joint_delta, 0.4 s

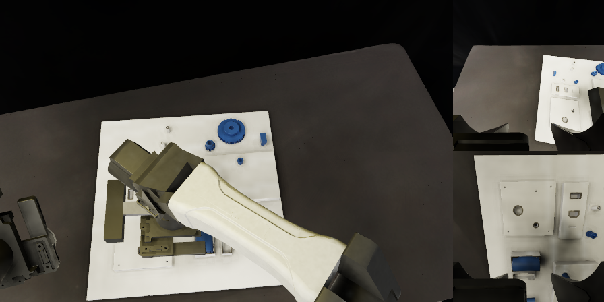R joints 39 128 116 -73 -4 -40, 341 6 81, 4 12 -99, 98 -18 2, 74. L joints 0 74 71 -42 0 1, 336 251 209, 71 0 -70, -1 -100 -1, 74. Camera 146 -1 754, 44 -11 -89, -25 -97 -1

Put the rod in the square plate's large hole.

R482504586416497505500
